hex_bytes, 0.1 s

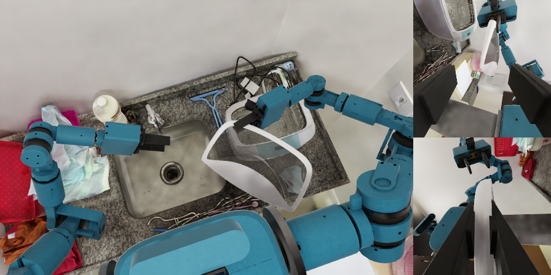R 92 906 321, -84 -13 -53, -6 99 -16, 10. L -119 872 259, 94 34 0, 34 -94 1, 55. Camera 1241, 0 95 30, 100 0 0

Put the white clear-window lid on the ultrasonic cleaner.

83F80B8827FB714829FFF80B83786A7A07F88223FF
